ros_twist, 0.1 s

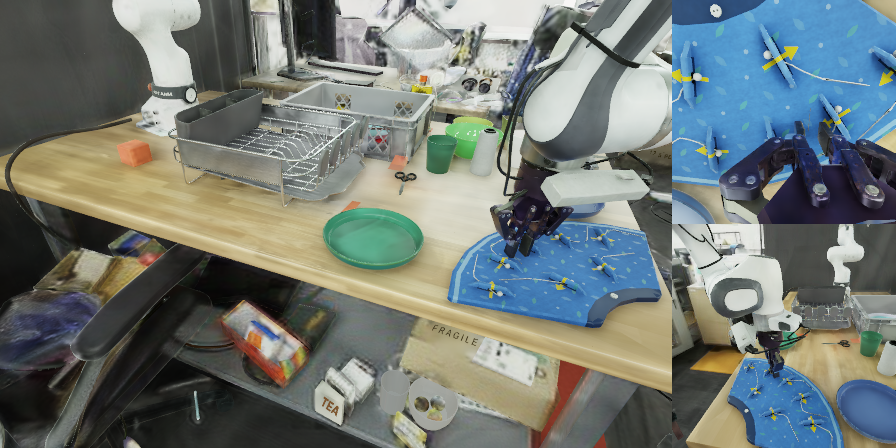R 510 2 30, 0 0 -100, 27 96 0, 22. Camera 179 524 414, 75 -38 -54, -44 -90 2

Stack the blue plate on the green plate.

twist: {linear: {x: 0.000, y: 0.000, z: 0.000}, angular: {x: 0.00, y: 0.00, z: 0.00}}
gripper: {position: 0.025}
